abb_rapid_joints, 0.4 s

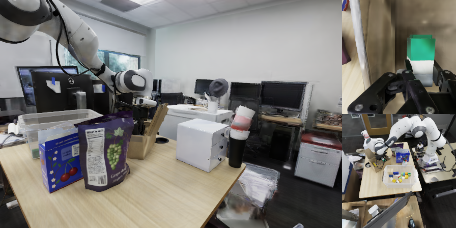R joints 13 43 -19 -86 5 111 58, 632 -56 53, -29 -14 -95, 84 43 -33, 33. Camera 126 -591 351, 80 56 -21, 58 -82 4
MoveAbsJ [13.0,42.9,-18.9,-86.0,4.9,110.9,58.5], vmax, fine, tool0;
g_MoveTo 33.1;

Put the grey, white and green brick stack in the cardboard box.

MoveAbsJ [12.5,44.8,-18.6,-84.7,5.3,112.6,58.2], vmax, fine, tool0;
g_MoveTo 0.4;
